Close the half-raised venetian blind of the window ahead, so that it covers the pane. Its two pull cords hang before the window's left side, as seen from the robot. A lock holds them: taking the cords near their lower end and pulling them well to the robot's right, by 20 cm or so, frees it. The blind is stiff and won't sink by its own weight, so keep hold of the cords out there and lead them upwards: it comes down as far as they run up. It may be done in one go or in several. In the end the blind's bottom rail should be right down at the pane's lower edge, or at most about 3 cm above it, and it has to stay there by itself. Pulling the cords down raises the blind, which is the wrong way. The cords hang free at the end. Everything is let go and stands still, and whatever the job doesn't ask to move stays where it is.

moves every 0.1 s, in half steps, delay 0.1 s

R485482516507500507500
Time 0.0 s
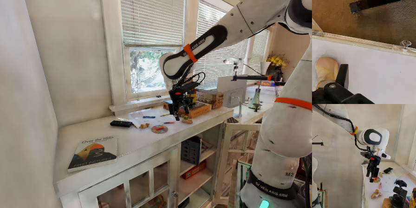C517 R537574413529595491429515431087e601468342

R472462532513498516500
R448440556524498526500
R435422574528498535500
R434422580528498535500
R440430581527498533500
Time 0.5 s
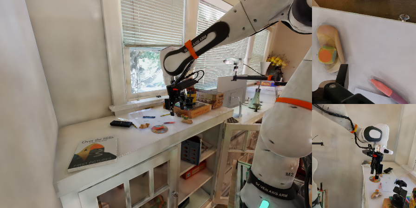C517 R529567420517599501428513432087e603468341

R443442575524498528500
R443454575522498526500
R440460577522496524500
R438466579522496524500
R435472582520496524500
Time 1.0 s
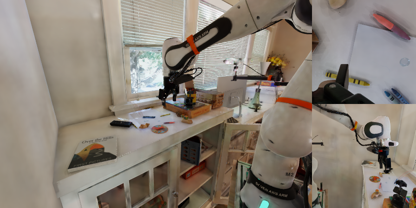C517 R519559432500599515426510433087e604469340

R433476586521496522500
R433478586521496522500
R430482588521496522500
R430484590519496521500
R430484590519496519500
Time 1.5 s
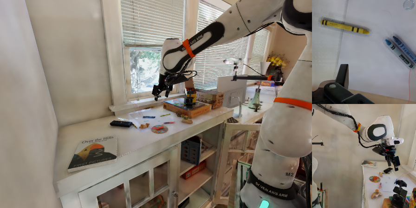C517 R505554446483594529425507434087e600469345

R428488589519496521500
R426488589519496521500
R426492589519498521500
R426494589519498521500
R426496591519498521500
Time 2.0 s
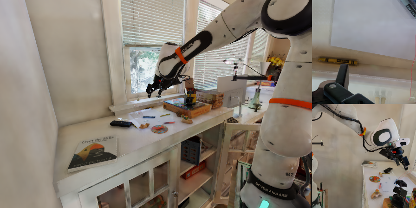C517 R493552460470587540425505434087e592470352

R426496591519498521500
R424498590519496521500
R423500592520496524500
R423500592521496522500
R428504587521498522500
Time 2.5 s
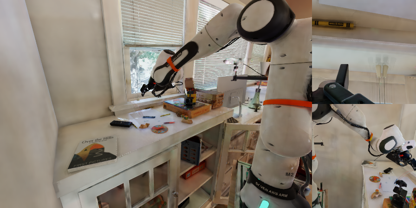C517 R481553473458576549425502434087e583473361

R436504578517498517500
R444502568516498515500
R452498557514496513500
R459494548510498510500
R467494541507498507500
